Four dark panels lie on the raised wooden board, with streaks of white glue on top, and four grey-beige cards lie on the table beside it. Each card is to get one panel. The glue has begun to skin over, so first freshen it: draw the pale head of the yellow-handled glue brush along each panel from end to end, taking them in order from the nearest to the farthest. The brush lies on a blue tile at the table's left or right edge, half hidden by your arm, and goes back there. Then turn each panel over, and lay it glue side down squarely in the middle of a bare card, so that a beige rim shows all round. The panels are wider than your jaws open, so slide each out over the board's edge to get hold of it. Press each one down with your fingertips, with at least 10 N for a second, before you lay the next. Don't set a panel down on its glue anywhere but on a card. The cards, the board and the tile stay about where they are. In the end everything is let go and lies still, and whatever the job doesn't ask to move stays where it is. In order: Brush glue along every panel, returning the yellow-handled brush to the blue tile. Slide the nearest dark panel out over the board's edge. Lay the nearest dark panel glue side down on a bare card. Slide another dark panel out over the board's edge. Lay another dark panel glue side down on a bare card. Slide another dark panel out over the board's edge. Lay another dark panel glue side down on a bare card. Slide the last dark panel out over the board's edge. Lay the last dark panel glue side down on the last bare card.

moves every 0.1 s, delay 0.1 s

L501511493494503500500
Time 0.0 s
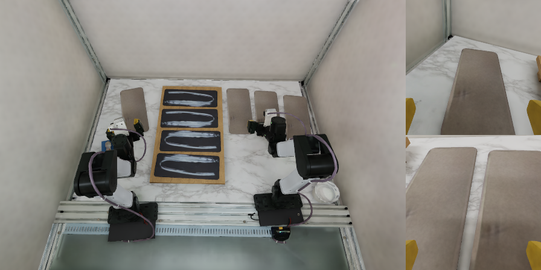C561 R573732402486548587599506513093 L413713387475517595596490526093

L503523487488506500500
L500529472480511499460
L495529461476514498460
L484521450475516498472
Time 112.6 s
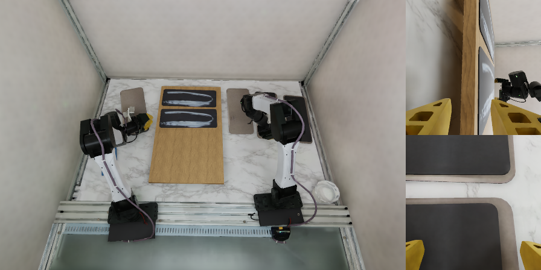C561 R590740393570571498496501400085 L438733406580519557524403498032

R500513497
R500513497
R500512498
R499510500
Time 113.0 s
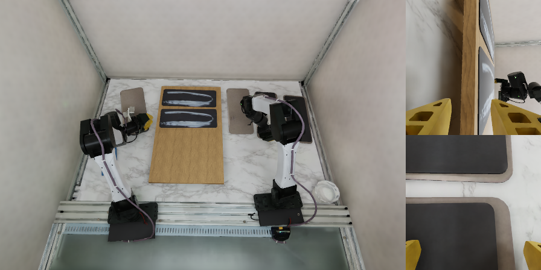C561 R590742392570571498496500400088 L438733406580519557524403498032

R499509500
R499508501
R499507501
R500507500
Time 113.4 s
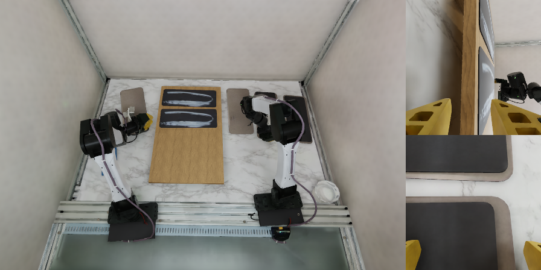C561 R590742392570571498496501400088 L438733406580519557524403498032

R500506500
R499504501
R499502502
hold
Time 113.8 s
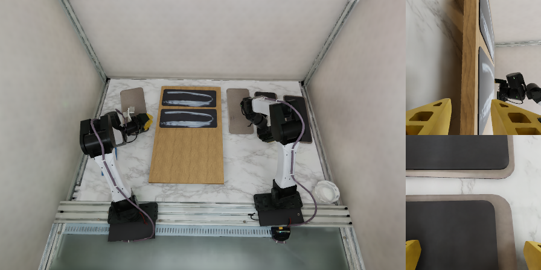C561 R590744392570571499496503400088 L438733406580519557524403498032

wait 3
R500501499
R500502499
R499504498
R499506498
R498510497498501502500
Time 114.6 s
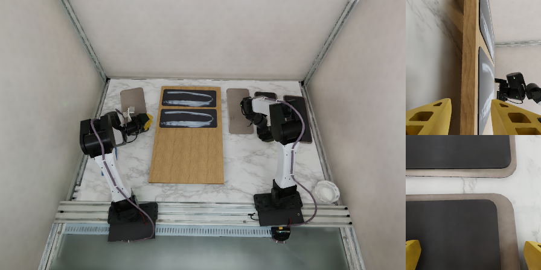C561 R590744392570572500496503400088 L438733406580519557524403498032

R496514496498501503500
R492521494496502506500
R490528491495503508500
R488532489494503510500
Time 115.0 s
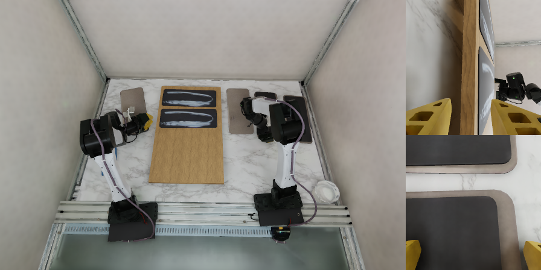C561 R589745392568573500495504400088 L438733406580519557524403498032

R487536488493503510500
R487537487493503510500
R487538487493503510500
R487539487493503511494
R486539487493503511494
R486539487493503511490
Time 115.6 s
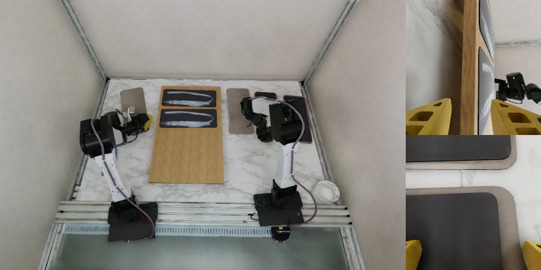C561 R589745392568574500495504400085 L438733406580519557524403498032

R486540487493503511492
R486540488492503512494
R486540488492503512500
R485541489492503513500
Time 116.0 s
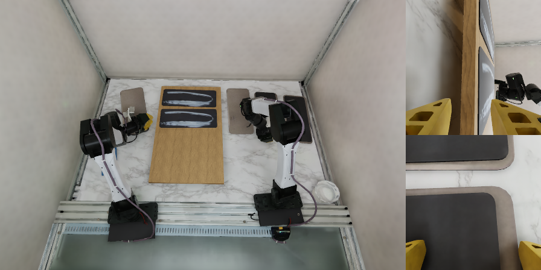C561 R589745391568573499495504400079 L438733406580519557524403498032

R485541489492503513500
R486540489493503512500
R486539490493503512500
R490532492494502509500
R493524494495501506500
R498512497496500503500
R502501499497499499500
R503494500498499498500
R504486501498499497500
R504485501498499497500
R504484501498499497500
R504485501498499498500
R504487501498499498500
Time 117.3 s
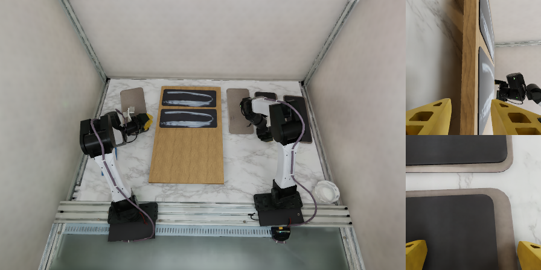C561 R589744391568573500495504400077 L438733406580519557524403498032

R504489501498499497500
R504490501498499497500
R504491501497499497500
R504491501498499498500
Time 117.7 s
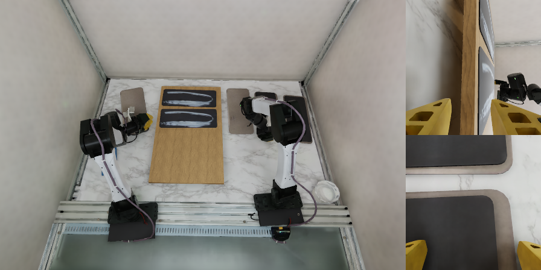C561 R589743391569573500495505400077 L438733406580519557524403498032

R503492500498499498500
R503496499497499498500
R501497499
hold
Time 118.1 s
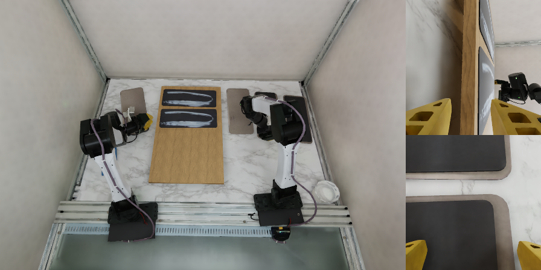C561 R589741392570572499495504400077 L438733406580519557524403498032

hold
R500502499
R500502500
R500502500
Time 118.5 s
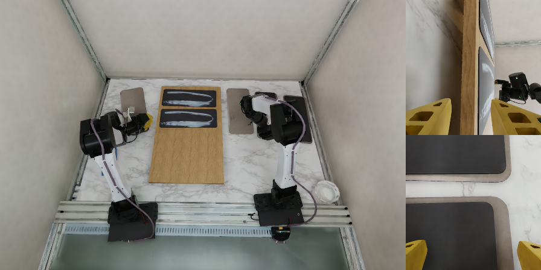C561 R589740392570571499496503400077 L438733406580519557524403498032

R500502500
R500502500
R500502500
R500502500
R500502500
R500504505500495502500 L497492500501501500500
R501507511499491503500 L494483501503501501500
R498505525498480506460 L492476501503501501500
R497502536498471508460 L491467502504502502500
R496492549500461510460 L496462503506502505500
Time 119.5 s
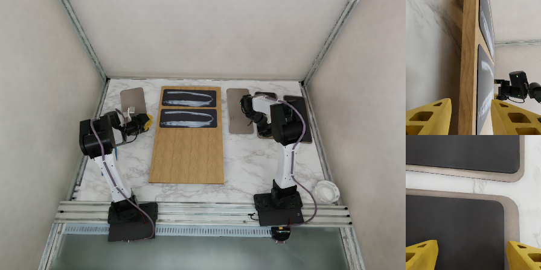C561 R589741395569572504508498400048 L438731405580519557524403499032

R494484561502454512462 L503462501507502507500
R492481573504449511472 L524468496509504511468
R491482581505446509495 L540475493511505515468
R490493586505444505500 L561481490513508519488
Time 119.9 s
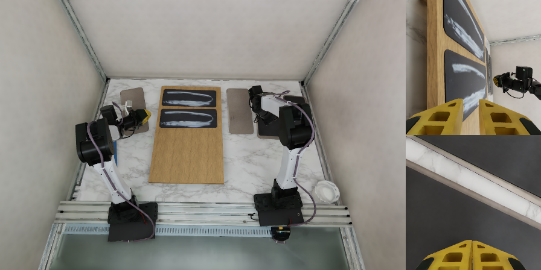C561 R591737409556579526547496412000 L440720405580520556531405490006

R489498593507443503500 L570486487514508521500
R488499602511443501500 L571489489515506522500
R487502606513442500500 L569491492516505522500
R488504601513444500500 L568495494516504521500
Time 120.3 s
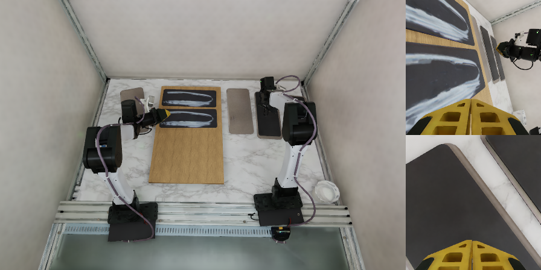C561 R593738430535581547583496444000 L467713400584526547544415469000

R489502596513447501500 L567498496516503520500
R491500583514457502500 L567503496515502520500
R492501570514465503500 L569504498515502520500
R491505548512476503500 L569500500517503520500
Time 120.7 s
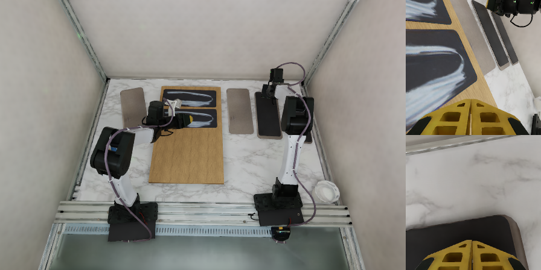C561 R595742455513579560599497483000 L493715393584536540553429453000

R491508535511484503500 L569502501517503520500
R491508519508491503500 L568508500515503521500
R493504514507495503500 L568513498514503522500
R493499511506497503500 L568513497514503522500
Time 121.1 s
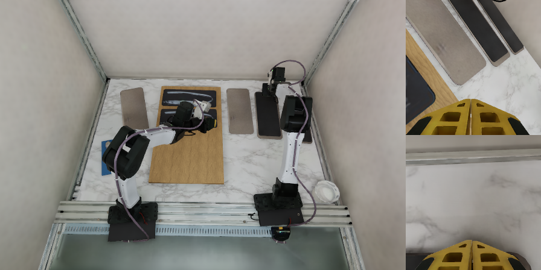C561 R595745460506579562600496495000 L520713388582543537556448436000

R494496509505498503500 L569513497515504522500
R494496509505498503500 L567517497516505522500
R493496509506498503500 L564523497516505523500
R493496509506497504500 L558535498517506523500
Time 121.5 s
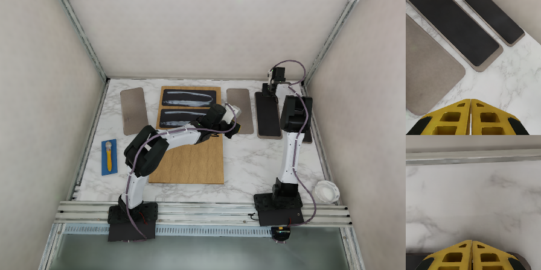C561 R595745460506579562600496495000 L547714383579551534554468422000

R494496509506498504500 L554545498517506524500
R494496509505498504500 L548551500515506522500
R493496509506497504500 L543553501513505520500
R494497509505498503500 L534546506510502515500
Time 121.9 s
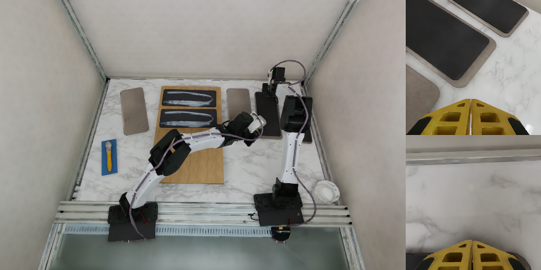C561 R595745460506579562600496495000 L568725379573560534548490413000

R494496509505498503500 L527540511508500511500
R495496508505498502500 L518531514505498506500
R498497507504499502500 L514526516504497504500
R499499505503500501500 L508522512502497503500
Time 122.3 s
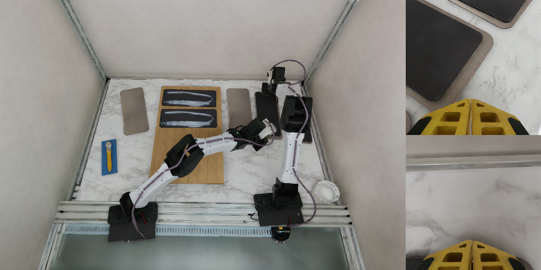C561 R593744462503577564600498497000 L578736379569563534545499411000

R500501502 L506519510502498502500
R500502500 L501517506
R501503499 L500515505501498501500
R501502499 L500512505
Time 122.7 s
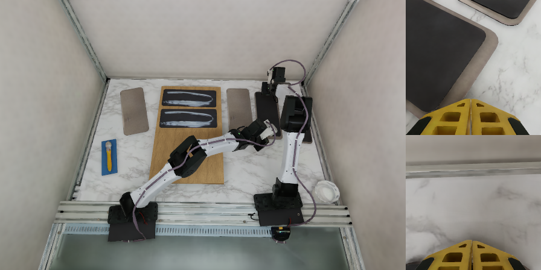C561 R593744463502575566600499498000 L580739381569564534545499411000

R501502499 L500511505
L500511505
L500511505
L500510505
L501505505
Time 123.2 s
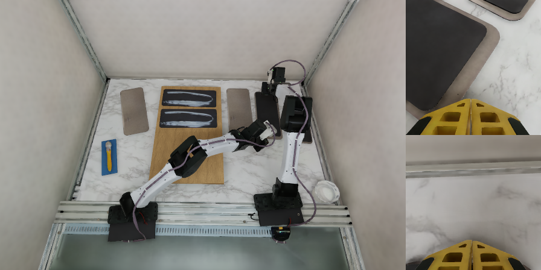C561 R593744463502575566600499497000 L579742381568565534545499411000

L502498504
L502496503
L502496503
L502496502
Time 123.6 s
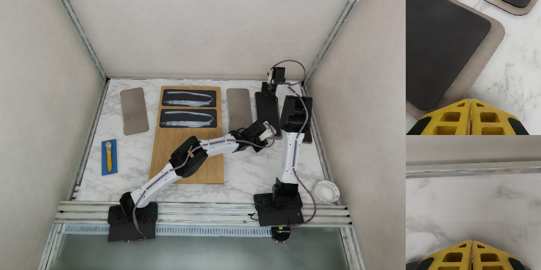C561 R593744463502575566600499497000 L579743381567565535546500411000

L502496501
L501497501
L501497500
L501497500
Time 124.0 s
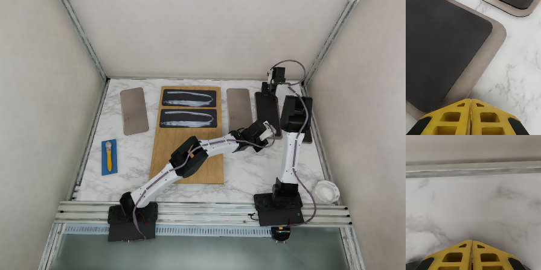C561 R593744463502575566600499497000 L580743382567564536547501412000

L501497500
L501498500
hold
hold
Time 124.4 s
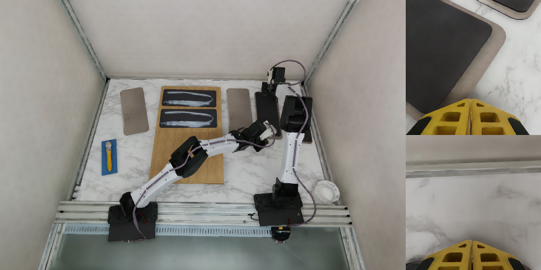C561 R593744463502575566600499497000 L580742382568564536547501412000

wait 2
R500502500 L499501499
R500502499 L499502499
R499505499 L498505499499500501500
R499507498499500500500 L497508498498500502500
R500509498498500500500 L494515496497500504500
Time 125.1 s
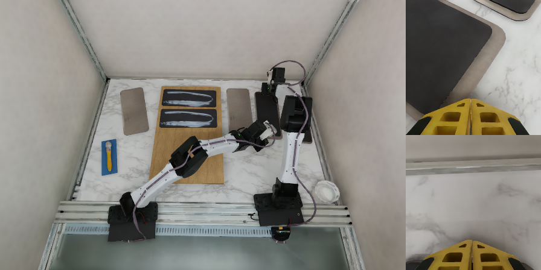C561 R593745462502576565600499497000 L580742382568564536547501412000

R500510498 L491523494496500506500
R500514496497500500500 L484536490494500510500
R499520492495500500500 L478549486492500514500
R499527487492500501500 L469563481489500518500
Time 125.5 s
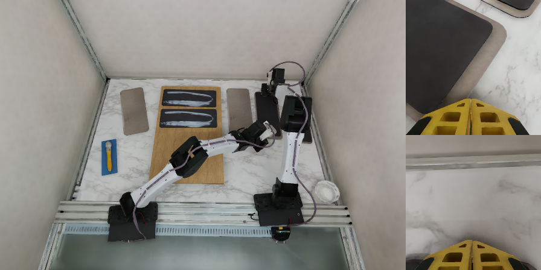C561 R593746462502576565600499497000 L580743382568564536547501412000

R499535482489500501500 L460580475486500523500
R499540476487500501500 L452594471483500527500
R498545471485500501500 L445607467481500532500
R498547466483500501500 L442611466480500533500
R497550461480500501500 L439616465479500534500
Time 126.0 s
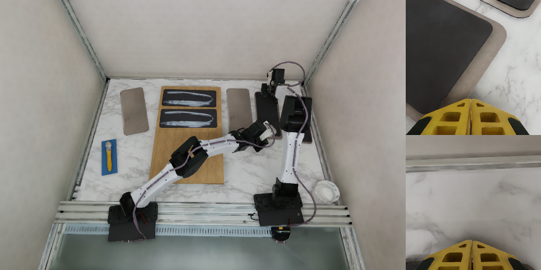C561 R593746462502575566600499497000 L580743382568564536547501412000

R497552456478500502500 L439616465480499534500
R497554452476500502500 L439615466480499534500
R496557447475500502500 L439615467480499534500
R496559443473500502500 L438615468480499534500
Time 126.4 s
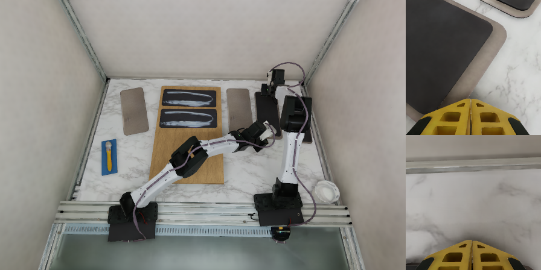C561 R593746463502574567600499497000 L580743382568564536547501412000

R496560440471500502500 L438614468480499534500
R496562437469500502500 L438614469480498534500
R496561437469500502500 L439614468480498534500
R496561438469500502500 L439613469481498534500
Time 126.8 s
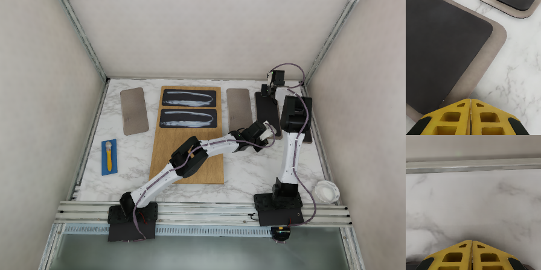C561 R593746462503573568600499497000 L580743382568564536547501412000

R496553445473500502500 L443608469481499532500
R496545452476500502500 L446604470482499531500
R497531464482500501500 L454590473484500526500
R498517475489500501500 L463576476487500522500
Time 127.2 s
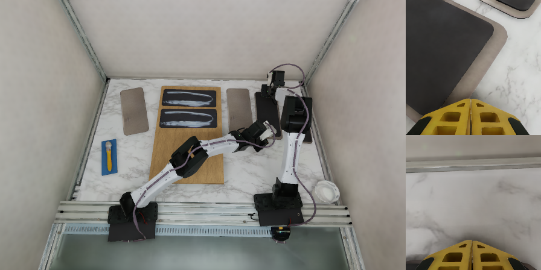C561 R593746462503573568600499497000 L580743382568564536547501412000

R499507482492500500500 L473555482490500516500
R499497488495500500500 L483534489494500510500
R499492488495499500500 L490517493496500506500
R499488488495499500500 L496501497498500502500
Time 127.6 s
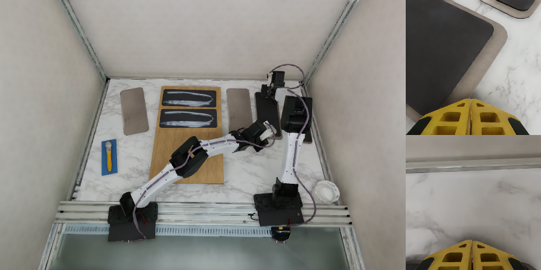C561 R593746462503572569600499497000 L580743382568564536547501412000

R499486488494500500500 L498494498499500501500
R499483488494500500500 L499486499500500500500
R499482488495500500500 L499485499
R499481490496499500500 L499484499
R499482491496499500500 L499485499
R499482492497499500500 L498486499
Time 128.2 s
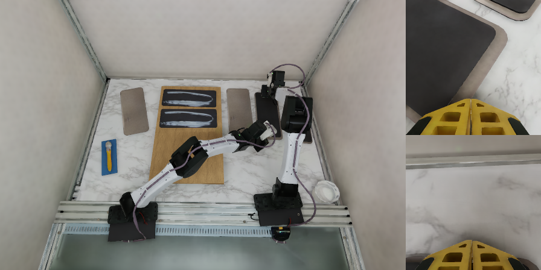C561 R593746461503574567600499497000 L580742382568564536547501412000

R499482492 L497488499
R500482493 L497489499
R500483495 L497488498
R500484499 L497488499
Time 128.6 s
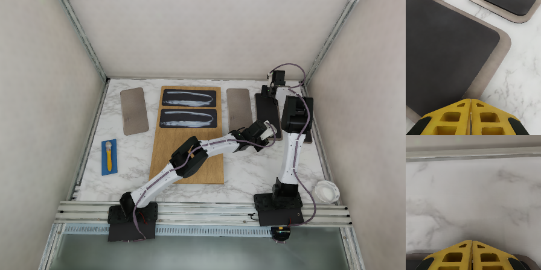C561 R593746458502576564600499497000 L580742382568563536547501412000

R500485503 L498488499
R501486506503500499500 L498487499
R501489507504500499500 L499488500
R501491507503500500500 L500488500
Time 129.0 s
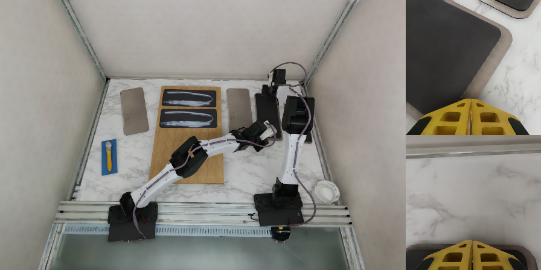C561 R593744457502578563600500497000 L580742381567565536547501412000

R500493505 L501490501
R500494505 L501492501
R500497503 L501496501
R500498502
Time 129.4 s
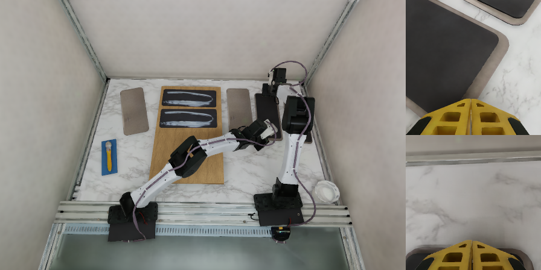C561 R593742458502577564600499497000 L580739382567565536547501412000

R500499502
R500499502
R500499502
R500499502
R500499502
R500499502
R500499502
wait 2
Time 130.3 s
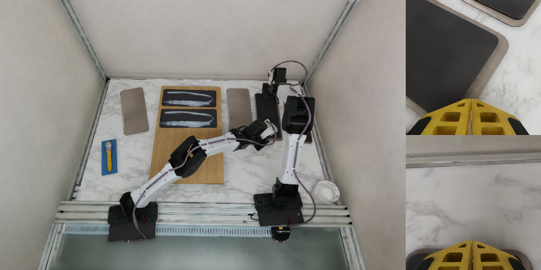C561 R593742458502576565600499497000 L580739382567564536547501412000

hold
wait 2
R500503493497500500500 L497501502
R499505486493500500500 L494501503
R498503470486500500500 L486491504499501498500
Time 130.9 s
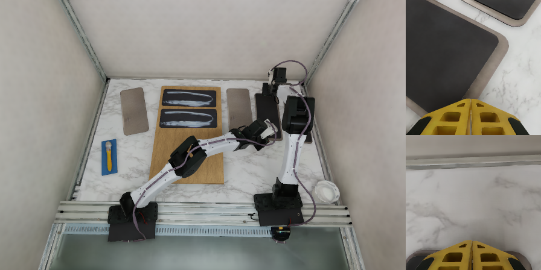C561 R593741459502576565600499497000 L580739382567564536547501412000

R496500454478500501500 L479482503498501497500
R495495438472500501500 L465466506496499494532
R494492428468500501500 L455452510495498490532
R494496424467501501500 L445448511493497487520
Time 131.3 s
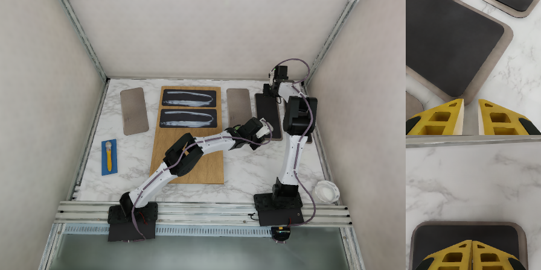C561 R592738450501584554600500497000 L572735382567566536548499412021

R494503423465501501500 L441449511492497484500
R495513427467501501500 L437461509489496482500
R495518431469501501500 L436472506486495480500
R495522442474501500500 L433486504483494478500
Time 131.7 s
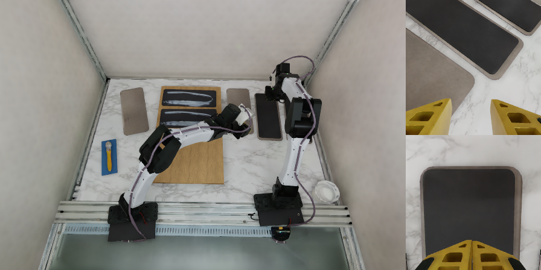C561 R591735435500594535600501497000 L550718387572559538555487417032

R496522453479501500500 L431493503481494477500
R496525462483501500500 L429496502480494476500
R497530466485500500500 L430495501480494475500
R496534465485500500500 L430494500480494474500
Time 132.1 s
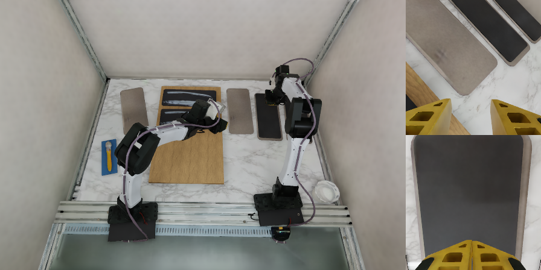C561 R590737429499597526600502497000 L524717392576552539561462430032

R496537465484500500500 L431493499481494474500
R497535468485500499500 L431494498481495474500
R497535470486500499500 L431495497480495474500
R497535471486500499500 L431498496479495474500
